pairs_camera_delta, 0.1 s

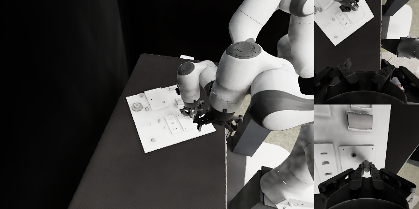R 190 53 1066, 23 60 77, 92 -40 4, 15. L 192 92 696, 1 65 76, 97 19 -17, 85. Camera 890, 0 -66 -75

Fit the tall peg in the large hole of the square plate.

R: position x=-6 y=+3 z=+2 rotation rx=-0.4 ry=-0.8 rz=+0.8 grip=-15
